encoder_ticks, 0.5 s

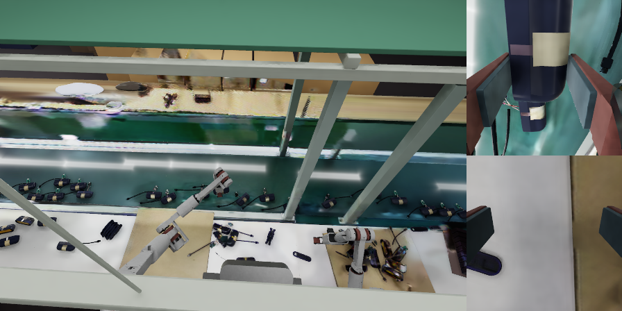R joints 113 -72 -83 -119 22 127 3, 386 -393 70, 27 1 -96, 2 -100 0, 78. L joints -133 -94 138 -76 -15 100 28, 659 170 69, 26 7 -96, -93 -24 -27, 42. Camera -102 39 1289, 65 4 -76, 6 -100 0
3331,1231,1108,699,2299,3490,2079,78,538,980,3621,1187,1873,3183,2370,42

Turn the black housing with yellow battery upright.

3331,1220,1109,706,2308,3486,2090,78,534,982,3626,1174,1868,3190,2366,0
